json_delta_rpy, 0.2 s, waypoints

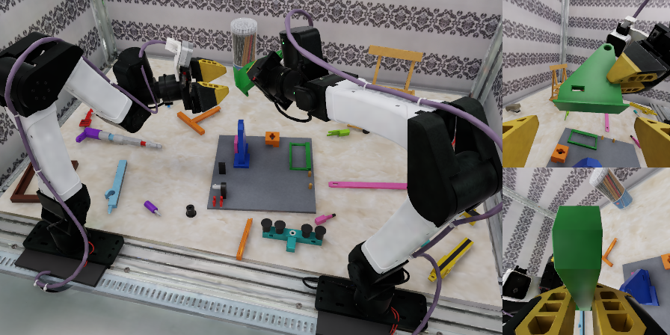R 317 -19 263, 68 63 -38, 15 -63 -77, 12. L 326 63 237, 34 -94 10, -94 -32 13, 92. Camera -433 -181 755, 69 17 -70, 23 -97 -1

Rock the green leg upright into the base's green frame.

{"right": {"position": {"x": 20.3, "y": -19.3, "z": -43.7}, "rotation": {"roll": -6.4, "pitch": -5.2, "yaw": -2.3}, "grip": 0.00}, "left": {"position": {"x": -6.9, "y": 10.3, "z": 37.7}, "rotation": {"roll": -1.6, "pitch": -1.6, "yaw": -0.6}, "grip": 1.00}}
